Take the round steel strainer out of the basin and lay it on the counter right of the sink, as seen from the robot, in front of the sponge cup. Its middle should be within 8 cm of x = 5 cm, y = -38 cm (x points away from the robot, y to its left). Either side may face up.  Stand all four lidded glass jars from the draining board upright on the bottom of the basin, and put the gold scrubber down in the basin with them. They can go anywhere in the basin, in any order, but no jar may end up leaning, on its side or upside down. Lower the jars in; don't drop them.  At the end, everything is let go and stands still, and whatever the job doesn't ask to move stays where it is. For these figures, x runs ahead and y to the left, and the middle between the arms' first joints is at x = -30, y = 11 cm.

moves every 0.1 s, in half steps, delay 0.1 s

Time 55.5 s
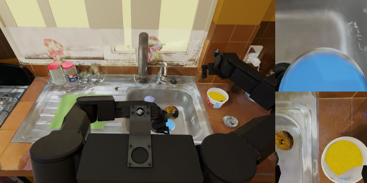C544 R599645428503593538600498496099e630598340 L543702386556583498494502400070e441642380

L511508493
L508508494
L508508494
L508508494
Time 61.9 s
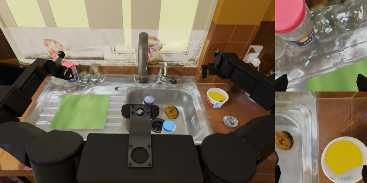C544 R599645428503593538600498496099e630598340 L394652444516581556596500473084e371616341

L432458535507478498500
L434458538507478498500
L435460534506480500500e511498518
L457464524506486500500e508500513
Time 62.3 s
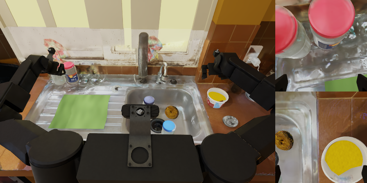C544 R599645428503593538600498496099e630598340 L380650450506581558599502487084e373615343

L472468521508490496500
L471472518504492499500
L467470519504490499500
L473466519506492500500
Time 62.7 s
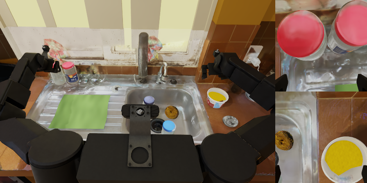C544 R599645428503593538600498496099e630598340 L375648453504580559600500493084e374615345

L479474514506494502500
L486474512504494499500
L486474512504496499500
L488472513506496500500
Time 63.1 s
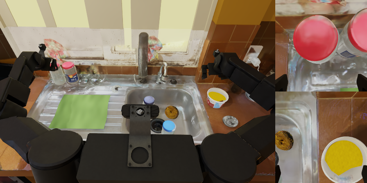C544 R599645428503593538600498496099e630598340 L371648454503580560600499497084e375615347

L486472512504496501500
L488474511504496501500
L494472511
L498476506
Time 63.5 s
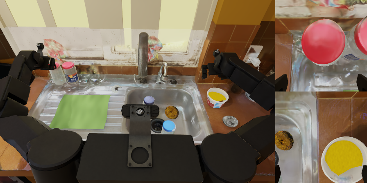C544 R599645428503593538600498496099e630598340 L369647455501580560600499499084e375614348

L500476506
L500476506
L500476506
L500476506
L503480505
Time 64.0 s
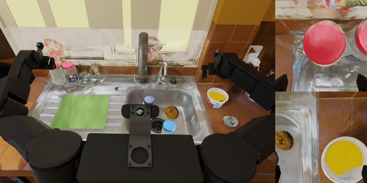C544 R599645428503593538600498496099e630598340 L369645455501579561600499499084e376614348

L501490503
L501496503
L501496503
L502496501
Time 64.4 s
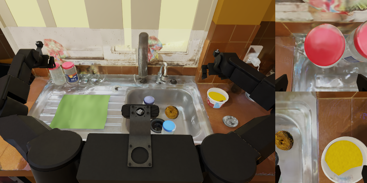C544 R599645428503593538600498496099e630598340 L369644456501579561600500500084e376613348

hold
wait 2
L499522504497494501500
L500546506496486501500
L510566514494482498500
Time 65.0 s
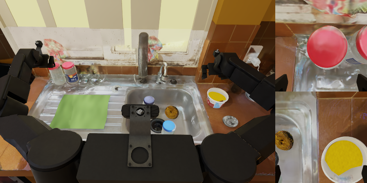C544 R599645428503593538600498496099e630598340 L367645457497578562600500506084e377614349

L513586512492482499500
L513576525494486500500
L506564535496488501500
L498546539496490499500
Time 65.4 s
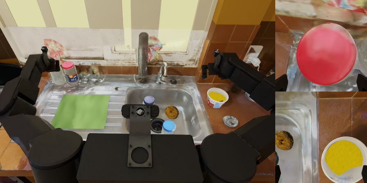C544 R599645428503593538600498496099e630598340 L370658462491580560599500515084e382617355

L496530539496492499500
L490508526498492499500
L489508513
L491510503
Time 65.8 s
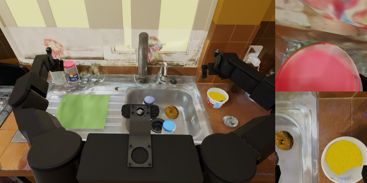C544 R599645428503593538600498496099e630598340 L371661468489580559598500518084e389617362

L491510501
L497504501
L497502501
L499502502500500500474
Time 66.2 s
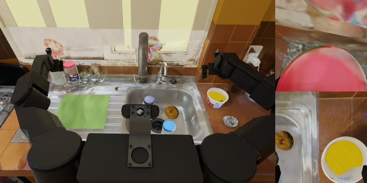C544 R599645428503593538600498496099e630598340 L370662469489581558598500519084e390616364

L499502502500500500474
L498502499498500499486
L498502499498500499486
L498502499500500500486
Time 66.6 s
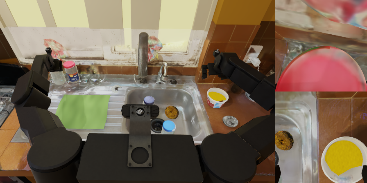C544 R599645428503593538600498496099e630598340 L370662469489581558598500519073e390616364

L500500500
L501498498
L499484497
L497468495
L492448485
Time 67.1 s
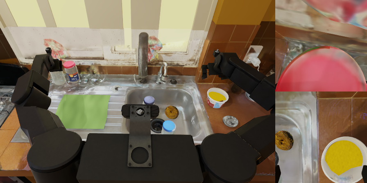C544 R599645428503593538600498496099e630598340 L370662468489582556598500519073e389615363

L481426475
L483438482506502502490
L492460498508502501490
L508478507506502500490e497506497
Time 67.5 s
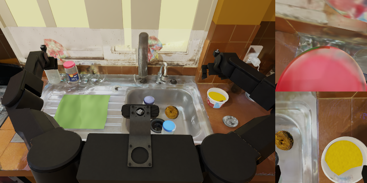C544 R599645428503593538600498496099e630598340 L366655464487582556598501520073e385614359

L514482509
L515488507506502495490
L517492507
L507496504
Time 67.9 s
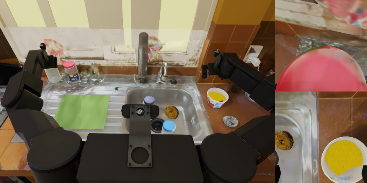C544 R599645428503593538600498496099e630598340 L367653464488581557598500519073e385614359

L502496501
L500496500
hold
hold
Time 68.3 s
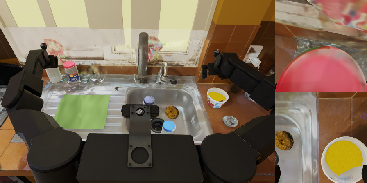C544 R599645428503593538600498496099e630598340 L368652465489581558598500519073e384615358

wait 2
L513500479499504502490
L526496458499506502490
L538494441500512500490
L535488436502512501490
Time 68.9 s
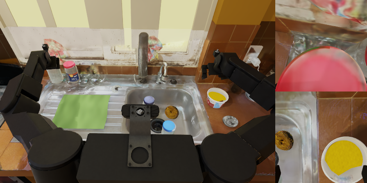C544 R599645428503593538600498496099e630598340 L372654458491582556599500517073e380618353

L542484440504512501490
L549480444504514501490
L551486445502514501490
L551488445502512501490
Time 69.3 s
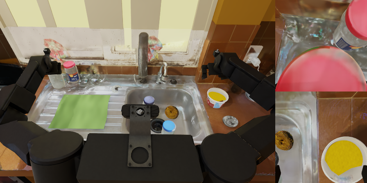C544 R599645428503593538600498496099e630598340 L381652447495581558600500510073e373620342

L551488445502510501490
L557490447502512501490
L558490449502512501490e487510469
L559490454502512501490e491510476
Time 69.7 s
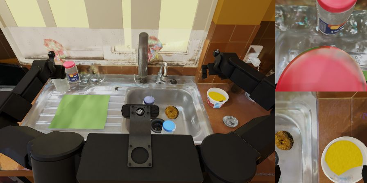C544 R599645428503593538600498496099e630598340 L391650437498581558600499504073e369621335

L561490459502510501490
L563492461499510502490
L565490466501512503490
L565494468501510503490
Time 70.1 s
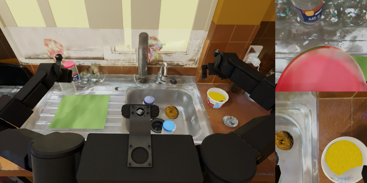C544 R599645428503593538600498496099e630598340 L404649430502581559600499498073e369623333

L568500471500510500490
L575504476500510500490
L579506481499510502490
L589506484498514499490
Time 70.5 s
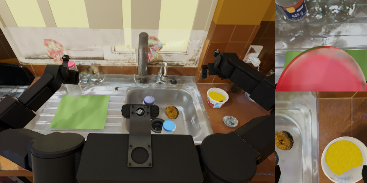C544 R599645428503593538600498496099e630598340 L415648425503581559600500494073e370624335

L586502485500512500490
L579494489502510501490
L581490490503512499490e520488542
L581494490502510501490e523484545
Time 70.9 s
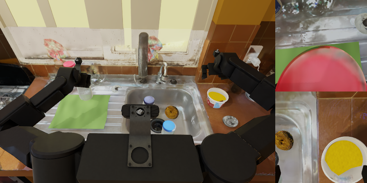C544 R599645428503593538600498496099e630598340 L430649422507581558599499489073e374627342

L577494489499510502490
L583496491500512500490
L583496491502512501490
L577494489502510501490e533480548
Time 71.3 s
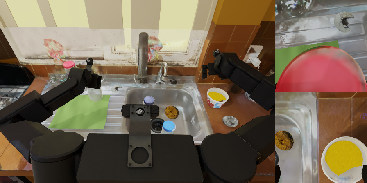C544 R599645428503593538600498496099e630598340 L445649420510581558599500483073e380625351

L580494487500510500490e536472551
L577492489501510503490
L578494491502510501490
L580498487500512500490
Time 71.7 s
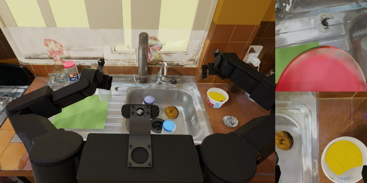C544 R599645428503593538600498496099e630598340 L459649418513581557598499479073e388622360

L577496489501510503490e549464551
L576494491501510503490e551454552
L575490488503510505490
L577496489502508501490
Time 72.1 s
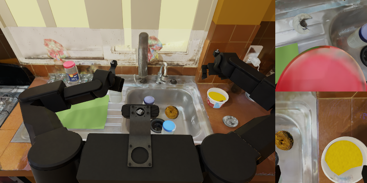C544 R599645428503593538600498496099e630598340 L473648416515581557597500474073e398618370

L578502487499510502490
L574500490500510500490e561468540
L571496495502508501490e560462536
L566500498505508506490
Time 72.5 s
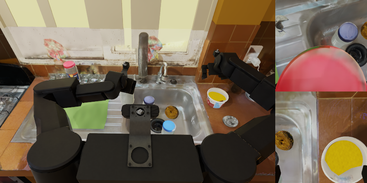C544 R599645428503593538600498496099e630598340 L488649412519581555595499468072e409616377

L570514497501508503490
L563534501499506502490
L555544505499506502490
L543562503497506503490
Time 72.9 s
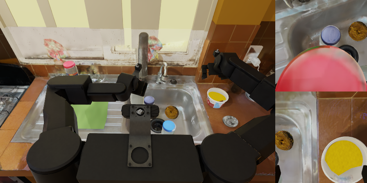C544 R599645428503593538600498496099e630598340 L502651411524580555592499461072e420617381

L535572503497506503490
L521578507497504503490
L514580509497504503490
L507582511499504504490
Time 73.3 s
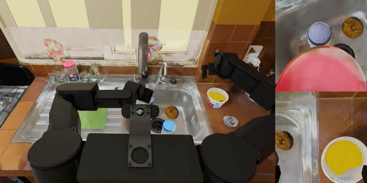C544 R599645428503593538600498496099e630598340 L508664410527580553589499455072e424627381

L503582511499504504490
L499584510497504503490
L494588511497502503490
L490586512497502503490
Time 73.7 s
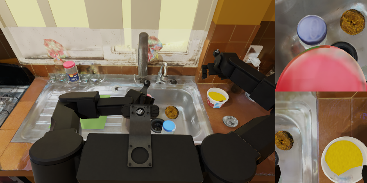C544 R599645428503593538600498496099e630598340 L511678411531579552586499450072e424637378

L490586512
L485580514496500505490
L486572512496500505490
L484560510498498506490
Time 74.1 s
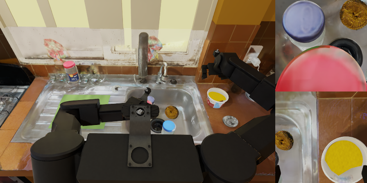C544 R599645428503593538600498496099e630598340 L512691412533580550584499446072e424645375

L485542508
L487534507e497520489
L491532508499500502490e498522487
L489534507
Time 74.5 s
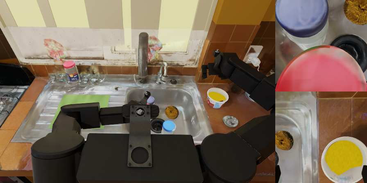C544 R599645428503593538600498496099e630598340 L512696412533580551584500446072e424648373

L489530507
L491524508
L491524508
L491524508
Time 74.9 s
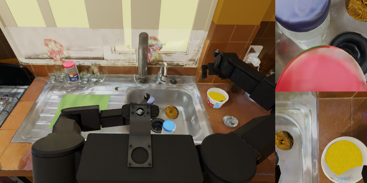C544 R599645428503593538600498496099e630598340 L511700412533580551584500446072e424651372

L490526505
L492520506
L492514504
L494510505
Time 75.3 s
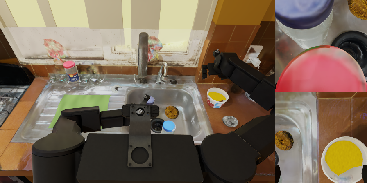C544 R599645428503593538600498496099e630598340 L511702413532580550584500446072e424652371

L494508505
L494508505
L494508505
L497506503
L497506501
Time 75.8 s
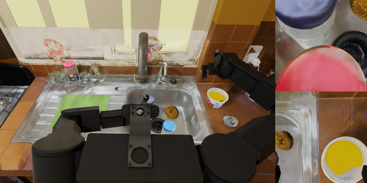C544 R599645428503593538600498496099e630598340 L510702413532580550585500447072e424652371

L497506501
L497504501
L497504501
L498504499
L498502499499500502517
L498500499499502502517
L500496500500502500514
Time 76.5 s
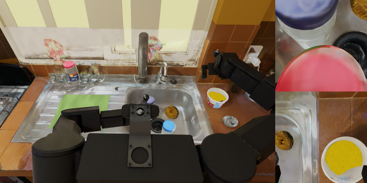C544 R599645428503593538600498496099e630598340 L510703414531581550585500447086e424652371

L501490496
L505464497
L511436499
L515392507505500497500
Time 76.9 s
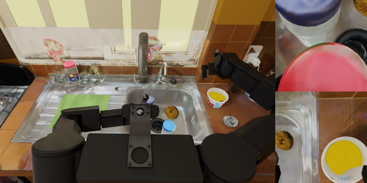C544 R599645428503593538600498496099e630598340 L509700414529582549585500448087e424649373

L512370508506500495500
L491376514508498494500
L464394520508494494500e461458502
L440430519505492497500e445476489
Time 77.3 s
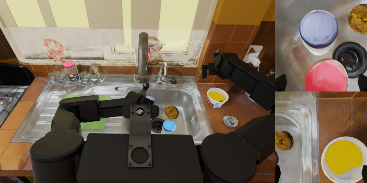C544 R599645428503593538600498496099e630598340 L507679417528581552587501451087e421640376

L430450524505490497500
L457468509503496499500
L460462513505496497500
L453456517505494497500
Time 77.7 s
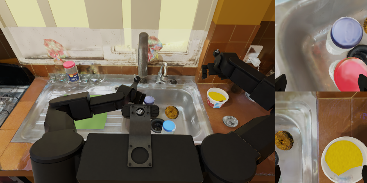C544 R599645428503593538600498496099e630598340 L497675421525580554590501457087e413636374

L458466512505494497500
L453464517507494498500
L450464513505494497500
L458466512505494497500
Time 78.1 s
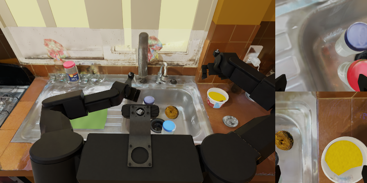C544 R599645428503593538600498496099e630598340 L487671424522580556593501462087e407634372

L451464516504494499500
L451464516504494499500
L460466515504494499500e472494483
L451466516504492499500e469496480
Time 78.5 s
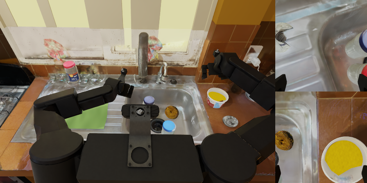C544 R599645428503593538600498496099e630598340 L477666428518579559595502468087e401631369

L448468519505492497500
L457484511503494499500
L445484516503492499500
L443478520503492499500
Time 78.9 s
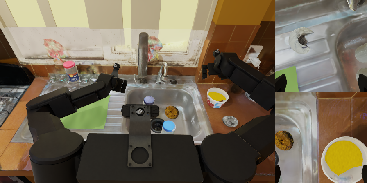C544 R599645428503593538600498496099e630598340 L471662431518577561596501470087e396630366

L451482516502492501500
L443482520504488501500
L443476522504490499500
L426470527504488499500
